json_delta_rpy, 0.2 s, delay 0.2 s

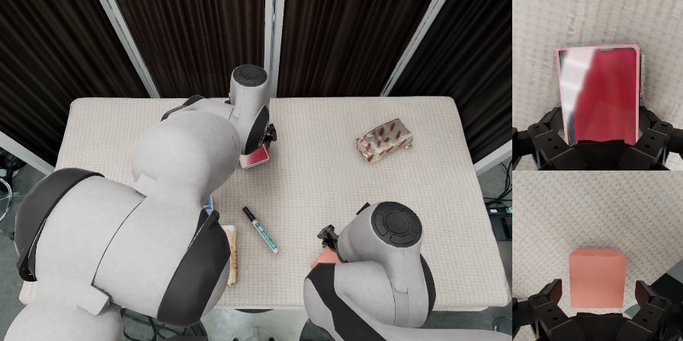R 293 -201 93, -1 0 -100, -69 -73 1, 85. L 603 21 11, -2 1 -100, 33 -94 -2, 85. Camera 178 -8 872, 39 1 -92, 3 -100 0

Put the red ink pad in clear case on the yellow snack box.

{"left": {"position": {"x": -0.8, "y": 0.6, "z": 0.5}, "rotation": {"roll": -0.1, "pitch": -0.1, "yaw": 0.0}, "grip": 0.45}}
